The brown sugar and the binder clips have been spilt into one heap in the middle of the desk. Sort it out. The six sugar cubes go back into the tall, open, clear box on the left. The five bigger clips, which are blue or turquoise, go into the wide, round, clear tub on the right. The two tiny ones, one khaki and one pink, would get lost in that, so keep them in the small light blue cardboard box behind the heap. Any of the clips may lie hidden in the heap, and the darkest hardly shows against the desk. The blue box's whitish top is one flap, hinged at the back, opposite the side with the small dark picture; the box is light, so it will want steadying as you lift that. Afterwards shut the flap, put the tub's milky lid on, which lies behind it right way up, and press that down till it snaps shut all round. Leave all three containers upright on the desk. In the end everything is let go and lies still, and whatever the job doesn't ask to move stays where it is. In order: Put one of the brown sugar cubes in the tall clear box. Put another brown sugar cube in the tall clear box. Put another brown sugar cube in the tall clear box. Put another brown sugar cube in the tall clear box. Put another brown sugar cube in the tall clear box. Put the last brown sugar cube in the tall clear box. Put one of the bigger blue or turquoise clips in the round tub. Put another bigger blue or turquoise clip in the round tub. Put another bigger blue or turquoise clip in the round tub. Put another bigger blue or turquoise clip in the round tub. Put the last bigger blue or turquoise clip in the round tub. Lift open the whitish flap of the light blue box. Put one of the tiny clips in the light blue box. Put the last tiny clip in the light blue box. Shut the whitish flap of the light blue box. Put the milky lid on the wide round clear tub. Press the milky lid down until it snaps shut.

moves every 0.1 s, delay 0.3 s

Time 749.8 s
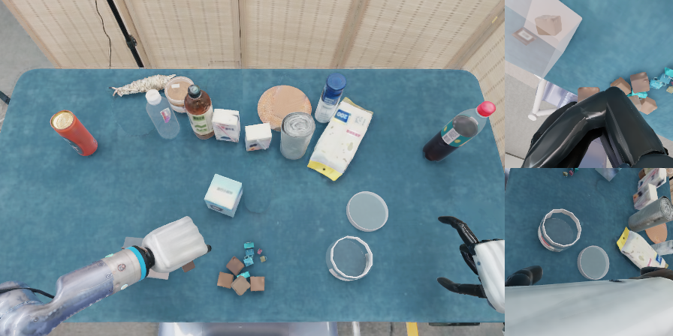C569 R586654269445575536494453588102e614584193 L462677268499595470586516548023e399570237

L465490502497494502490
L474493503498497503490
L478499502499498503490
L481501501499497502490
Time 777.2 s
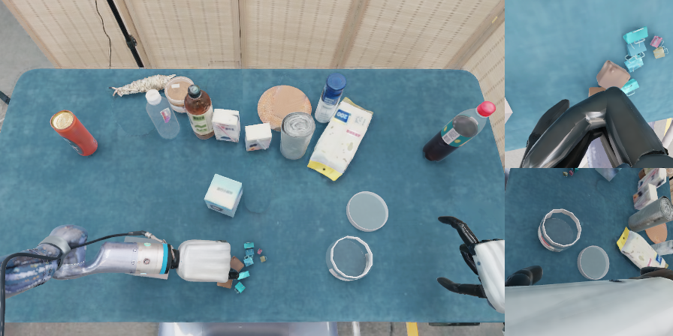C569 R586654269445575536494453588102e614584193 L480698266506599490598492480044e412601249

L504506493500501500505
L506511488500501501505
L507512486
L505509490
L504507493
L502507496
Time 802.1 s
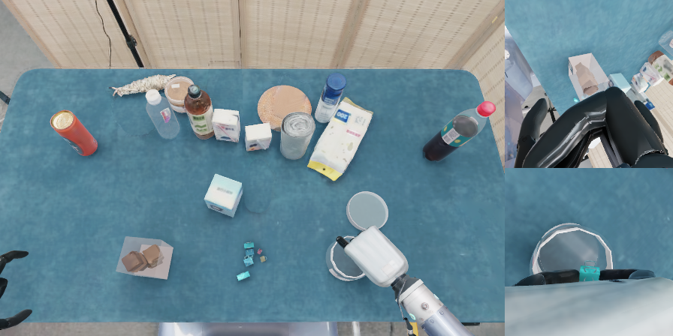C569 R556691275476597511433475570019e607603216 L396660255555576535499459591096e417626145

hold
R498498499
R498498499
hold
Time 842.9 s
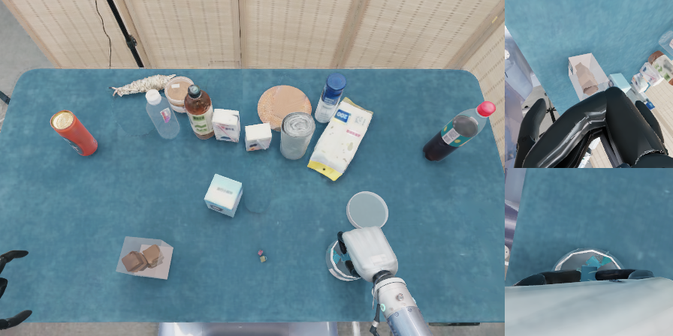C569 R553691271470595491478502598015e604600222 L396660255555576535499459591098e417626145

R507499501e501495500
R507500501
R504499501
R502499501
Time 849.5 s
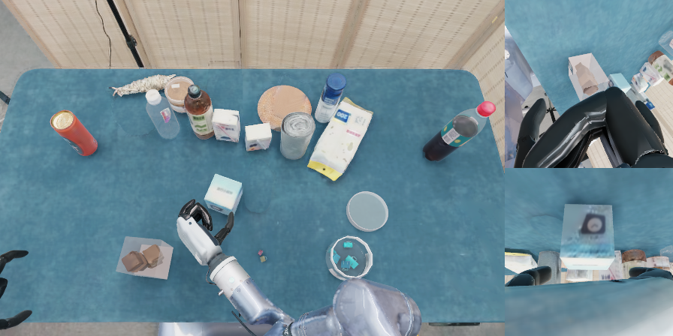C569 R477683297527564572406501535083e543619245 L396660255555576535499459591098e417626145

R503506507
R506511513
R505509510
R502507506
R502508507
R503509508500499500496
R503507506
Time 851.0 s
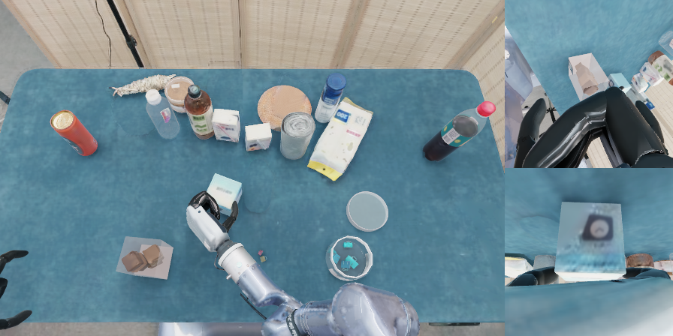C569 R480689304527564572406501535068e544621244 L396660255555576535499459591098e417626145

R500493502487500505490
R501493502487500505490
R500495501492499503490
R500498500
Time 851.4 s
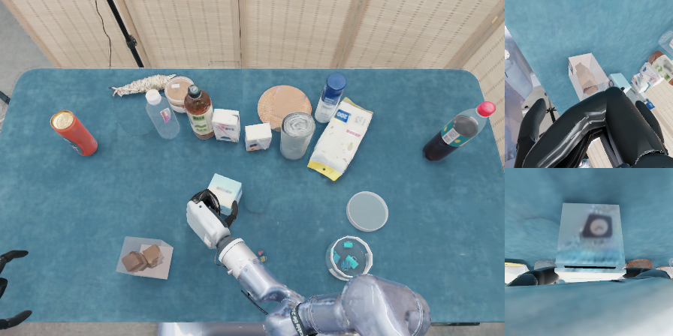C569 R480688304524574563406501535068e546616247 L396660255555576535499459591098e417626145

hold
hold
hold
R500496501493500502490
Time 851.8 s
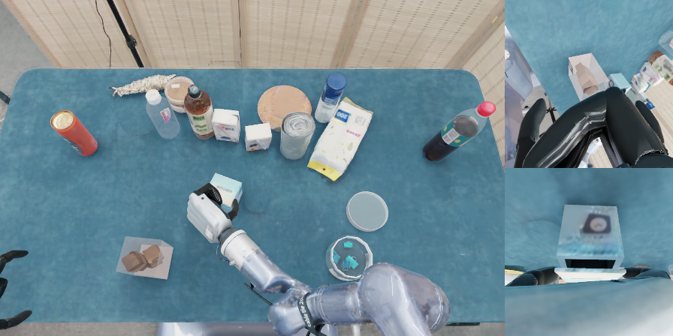C569 R480686305522579558406501534068e550610249 L396660255555576535499459591098e417626145

R501492503486500505490
R502490506484500506490
R502491506484500506490
R503491506485500505490
R503491507485500505490
R504492508484500505490
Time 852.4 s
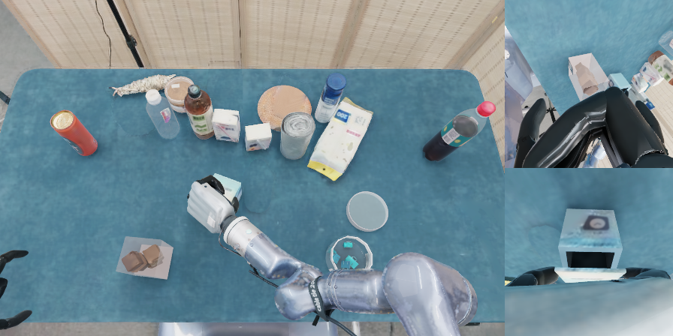C569 R481683306514592537406500534069e555602251 L396660255555576535499459591098e417626145

R504492509485499505490
R505493509485499505490
R506494510485499505490
R507495510486501505490
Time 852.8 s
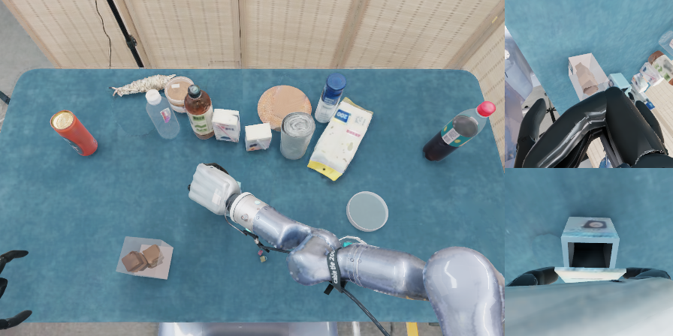C569 R481680308505599513406500534069e562602249 L396660255555576535499459591098e417626145

R503496505485502507490
R500496503488500505490
R499496503488500505490
R499496504488500505490
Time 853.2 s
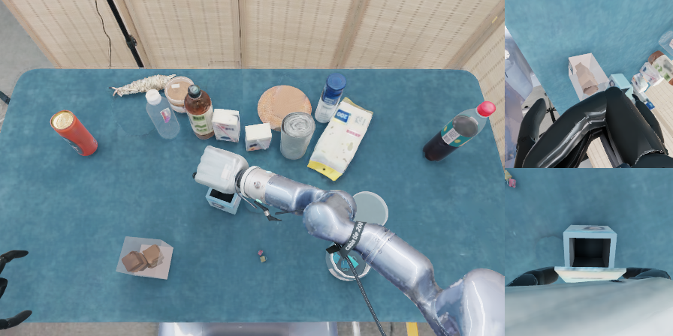C569 R484678312499600494406501533068e566615245 L396660255555576535499459591098e417626145

R499496503488500505490
R498497501493500503490
R497498499
R497500499
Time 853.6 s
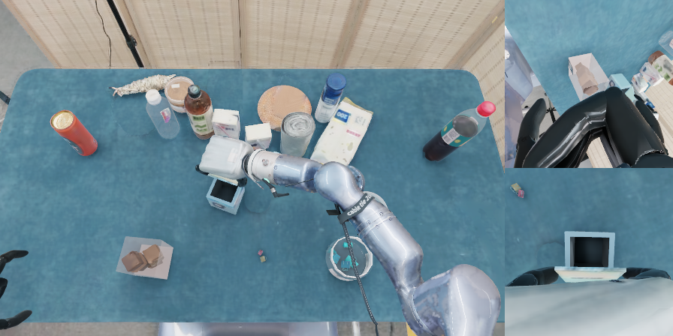C569 R484677314493597478406501533068e559615247 L396660255555576535499459591098e417626145

hold
hold
hold
hold
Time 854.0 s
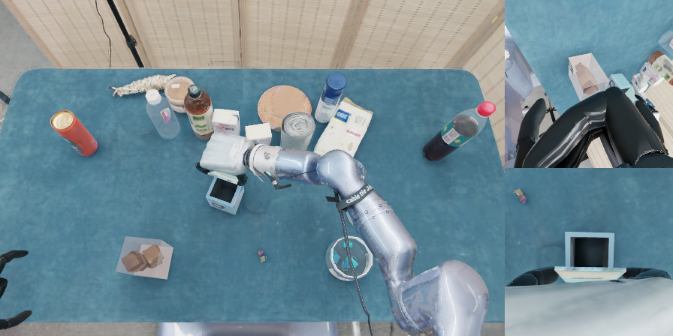C569 R484677314492597476406501533068e556614248 L396660255555576535499459591098e417626145

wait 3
R500499500500500500522
R500499500500500500522
R501500500500500500512
hold
hold
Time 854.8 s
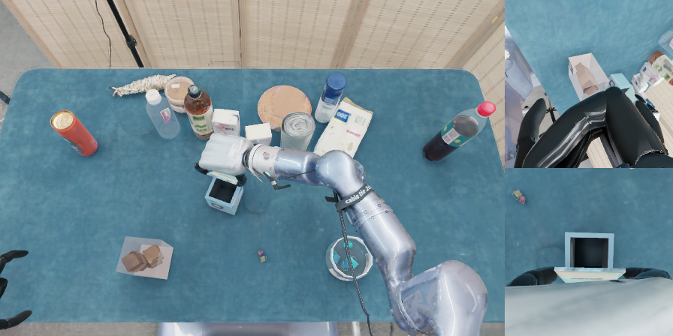C569 R483677314492597475406501533079e555614248 L396660255555576535499459591098e417626145

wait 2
R504486496501497499496
R506472491502494499500
R508487481504491498482
R509508471504489496482
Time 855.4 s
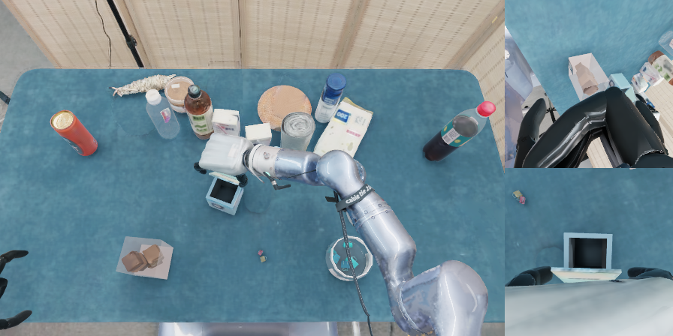C569 R484675313492597475405501532080e558613247 L396660255555576535499459591098e417626145

R509517467503489496494
R506509481502493498500
R508514484502493498488
R511520480503490498487
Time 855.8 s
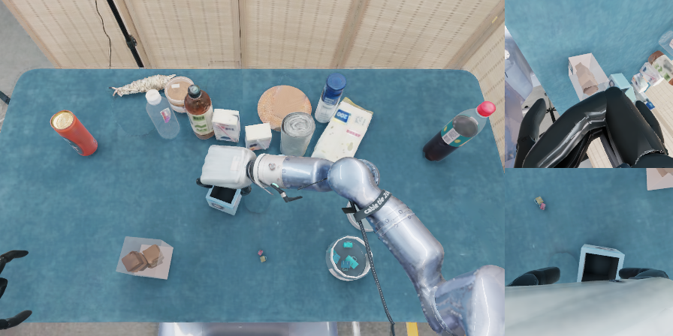C569 R487673302499598480402503517064e567613246 L396660255555576535499459591099e417626145

R513525474502489497500
R507514483501494498500
R508516487501493498492
R512524487503490498492
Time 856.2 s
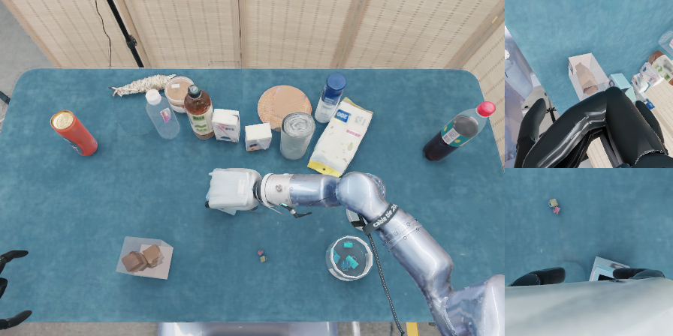C569 R491681295505599485400506504052e571617243 L396660255555576535499459591099e417626145

R514528483501491498500
R509518488500494499500
R507515490500495499491
R507514491501495499491
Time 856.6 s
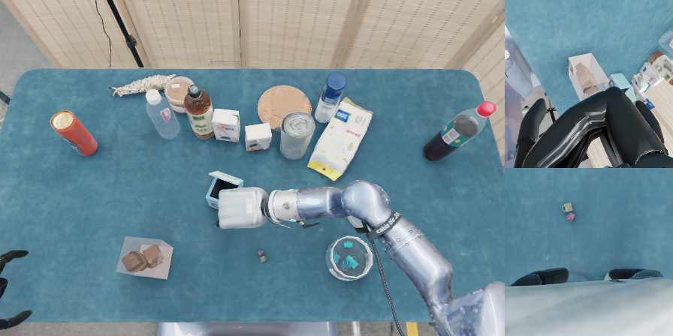C569 R496689289510599490401509492044e572620241 L396660255555576535499459591099e417626145

R507514491501495499500
R505512493501496499500
R504509493500497499500
R503507494500497499500
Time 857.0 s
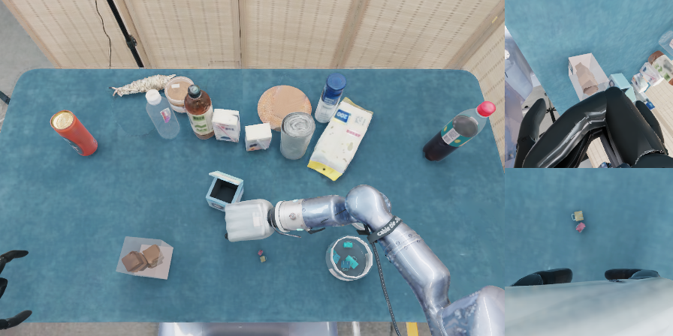C569 R499695286513599493402511485035e571622240 L396660255555576535499459591099e417626145

R503507496
R503507496500498500500
R503506496500498500500
R502506495500498500500
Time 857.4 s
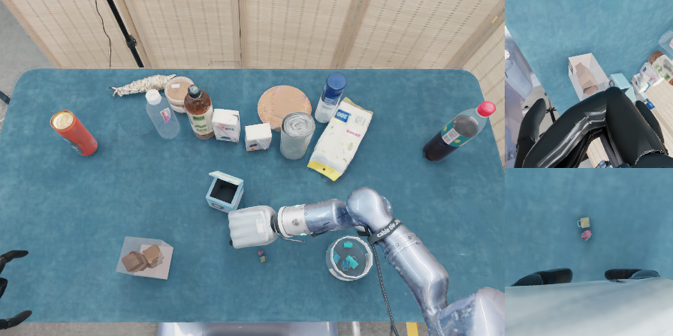C569 R501698284514599494403513481035e571624239 L396660255555576535499459591099e417626145

R501504497
R500502498
hold
hold
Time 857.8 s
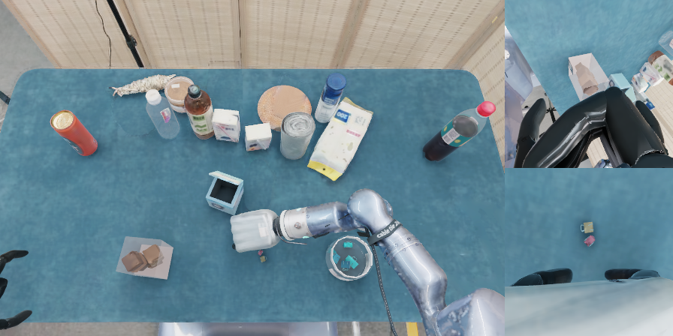C569 R502700283514599495403513478035e571624238 L396660255555576535499459591099e417626145

hold
R503506488
R506511480
R509513481500500500500
R506507491
R504507493
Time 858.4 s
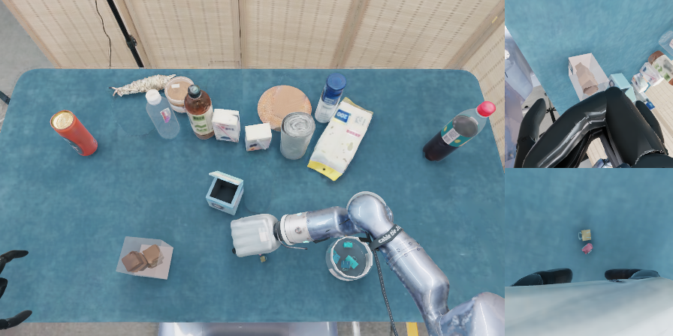C569 R503702278514599494403512478035e573626236 L396660255555576535499459591099e417626145

R502509493500500501500
R503510492
R503507494
R502505495
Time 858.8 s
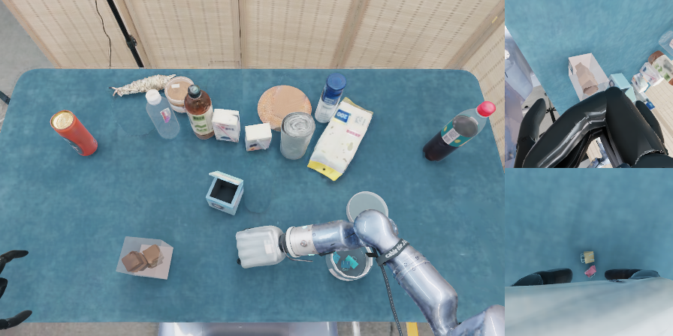C569 R505706275513599495403511478035e577628233 L396660255555576535499459591099e417626145

R500506497500500500483
R500507499500500500483
R500508500
R499505500
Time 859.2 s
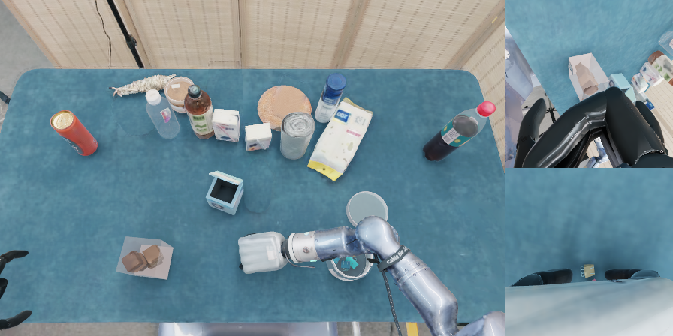C569 R505708273512599494403511478024e577630231 L396660255555576535499459591099e417626145

R499503500500499500483
R500503501501499499483
R501502501500500499493
R501502501500500499493
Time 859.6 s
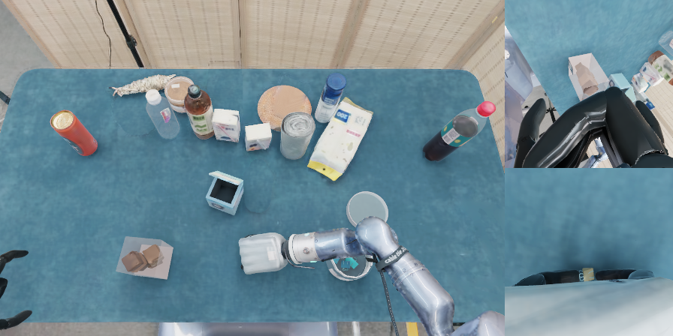C569 R505710273512599494403510478011e576631231 L396660255555576535499459591099e417626145

R501502500500500499493
R501502500
R501502501
R501502501
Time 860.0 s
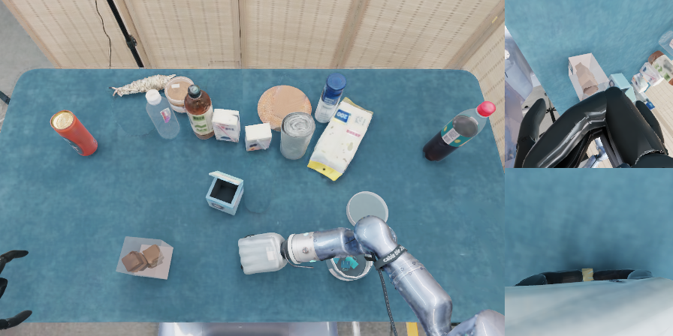C569 R505710273512599494403510478011e576631231 L396660255555576535499459591099e417626145

R501502500
R501502500
R501502501
R501502501
R501502500
hold
R501502501
R501502501
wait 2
R498486505503501500493
R495471510506502501493
R489469523512505503493
R485476531517507503493
R482478533518507503493
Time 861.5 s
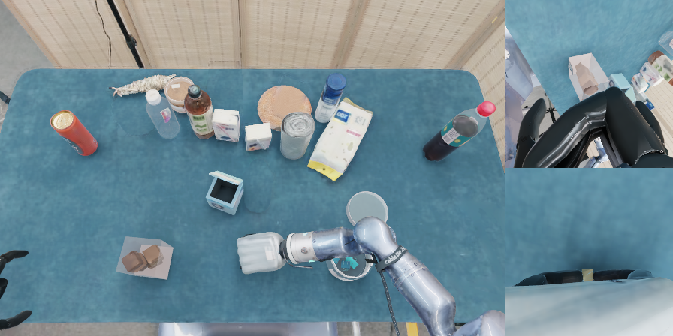C569 R504704274511599497403510479011e578630231 L396660255555576535499459591099e417626145

R482478534517507503493
R481478534517507504493
R481477533518507504493
R483480530516507503493
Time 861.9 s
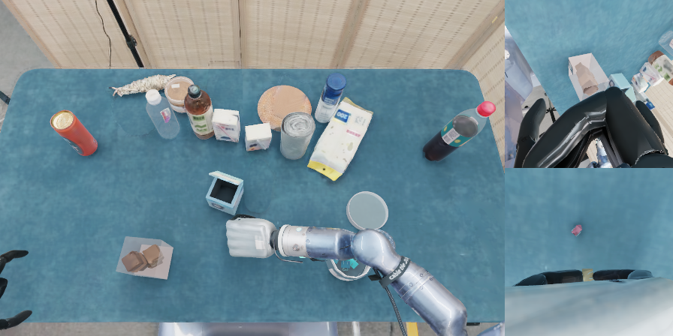C569 R496694288507598521401509491011e581630229 L396660255555576535499459591099e417626145

R485485526513506503493
R487488520511504502493
R493493512506503502493
R494498511505502501493
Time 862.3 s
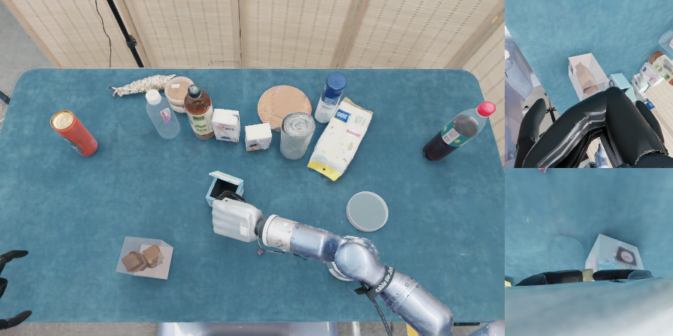C569 R489687300506591542400505502011e578633228 L396660255555576535499459591099e417626145

R494502512505502501493
R493501511505502502493
R494501508503502502493
R496501506502502502493
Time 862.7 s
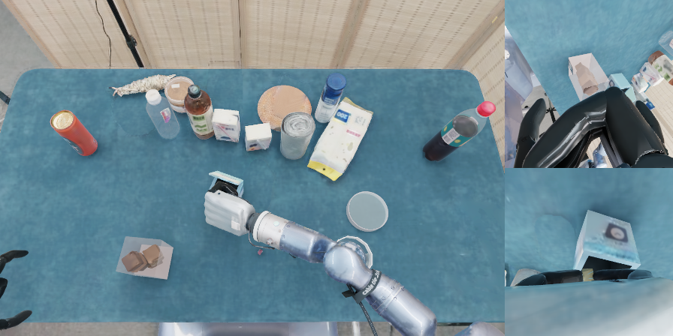C569 R486686305506586551400504506011e573636226 L396660255555576535499459591099e417626145

R496500506503502501493
R496501506502501501493e495501501
R497501507502501501493e495500502
R497501506502502502493
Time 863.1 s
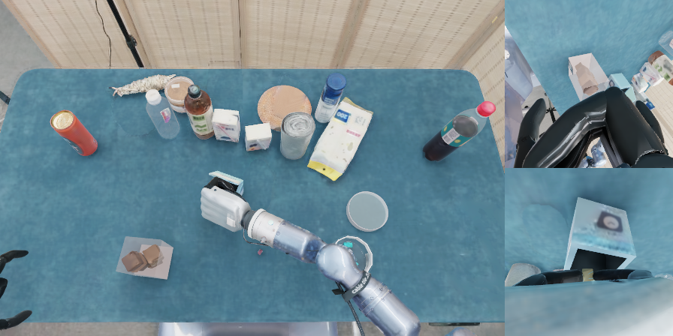C569 R484686308506584555400502508011e569640225 L396660255555576535499459591099e417626145

R497500503
hold
Re503497503
Re503497503
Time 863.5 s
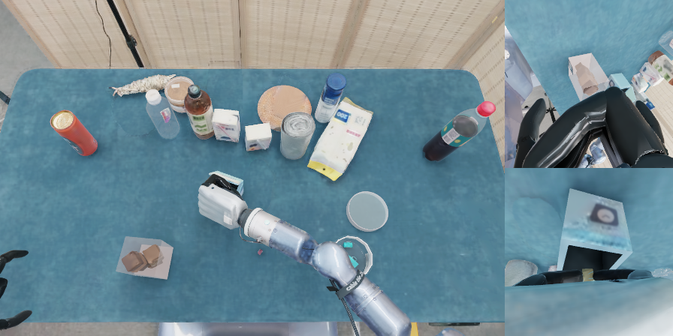C569 R483687310506581558400500510011e566641224 L396660255555576535499459591099e417626145

hold
hold
hold
hold
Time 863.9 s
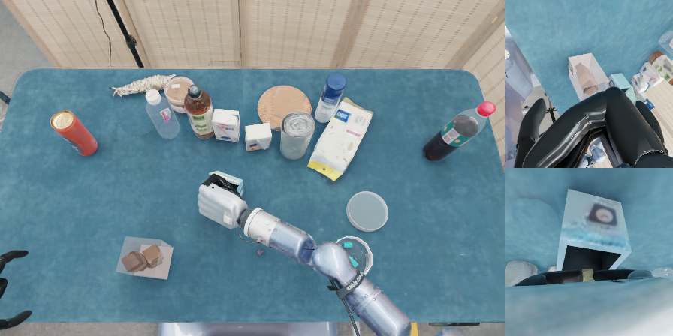C569 R483687310506582557401500510011e566641224 L396660255555576535499459591099e417626145

hold
hold
hold
R500507500
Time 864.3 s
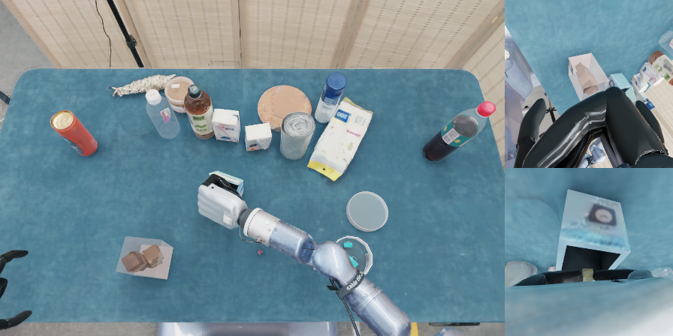C569 R483687310506582557400500510011e566641224 L396660255555576535499459591099e417626145

R500514500
R499510499499500501516
R499503499498500501516
R499500500499500501509
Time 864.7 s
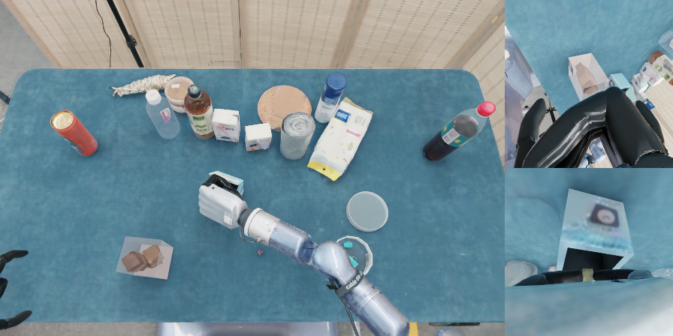C569 R483689311506581558400501510011e565642224 L396660255555576535499459591099e417626145

hold
hold
hold
hold
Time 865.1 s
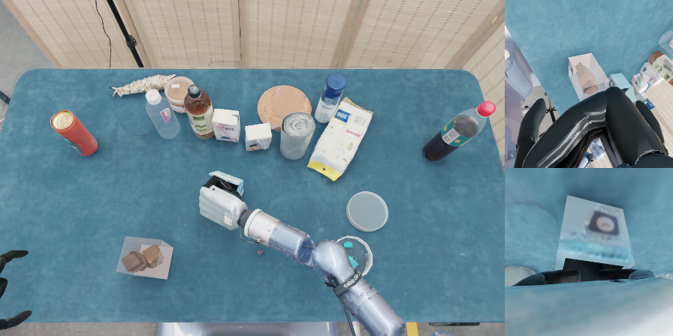C569 R483690311506582557400500510017e564642223 L396660255555576535499459591099e417626145

R509492491495504502500
R519484484490507503500
R529490483489509501505e547467514
R531498481488510502505
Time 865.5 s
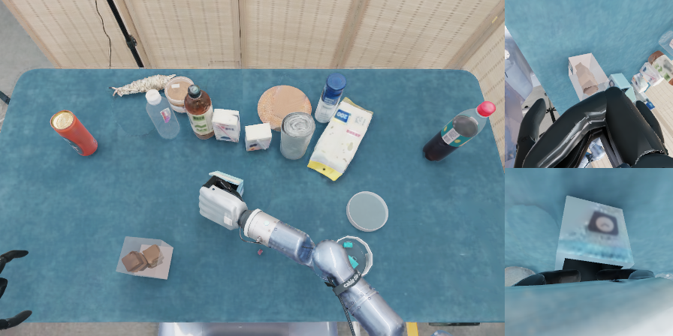C569 R483689308504585552401497512017e568640224 L396660255555576535499459591099e417626145

R520501488493506501500
R518504487492506502500
R520506479487509504500
R522512476485511504505
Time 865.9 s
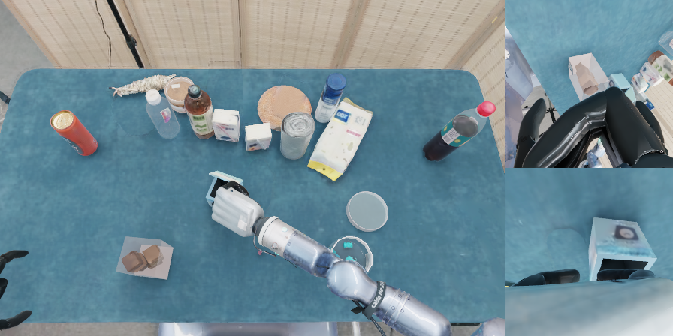C569 R493686302507592538403497524019e582629228 L396660255555576535499459591099e417626145

R518515477485511504505
R513518477485510504500
R510518481488509503500
R507516484490507502500
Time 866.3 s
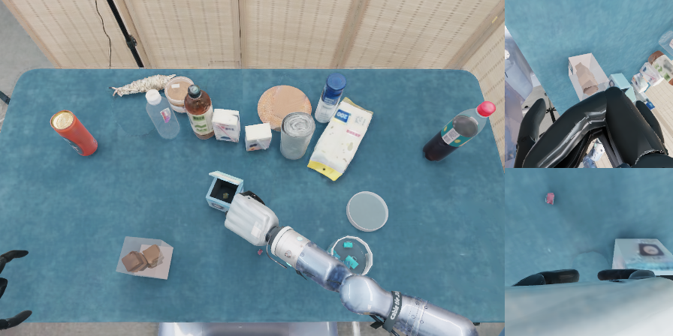C569 R500690292504598517408497538021e588623229 L396660255555576535499459591099e417626145

R504509492495504501500
R503507493496503501500
R503508492495504502500
R503508491495504502500
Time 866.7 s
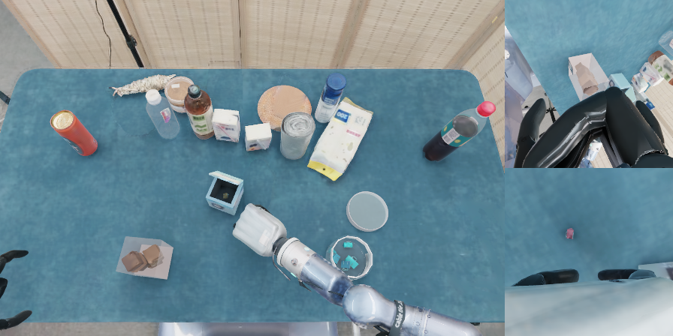C569 R503696286501600503412500547021e589623228 L396660255555576535499459591099e417626145

R502507493496503501500
R502506494497502501500
R502505495497502501500
R502505495497502501500
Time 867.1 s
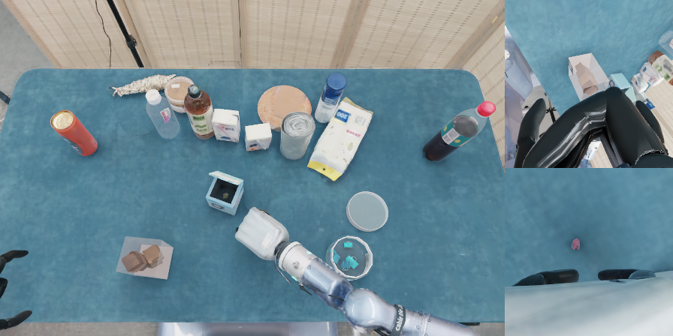C569 R504699283499600497414501551021e589623227 L396660255555576535499459591099e417626145

R501506495497502500500
R501505496497502500500
R500502498
hold
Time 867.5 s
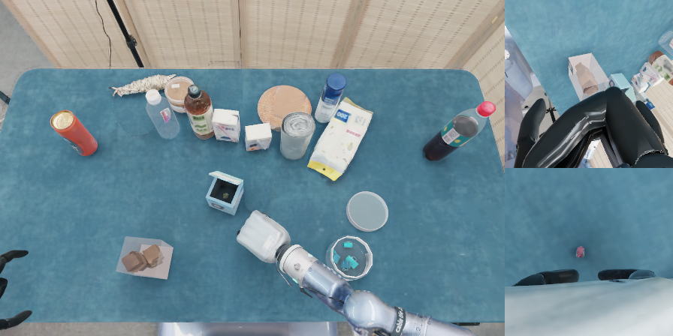C569 R504701281498600493416502554021e589624227 L396660255555576535499459591099e417626145

hold
hold
R500508496500500500505
R500514493500500500505
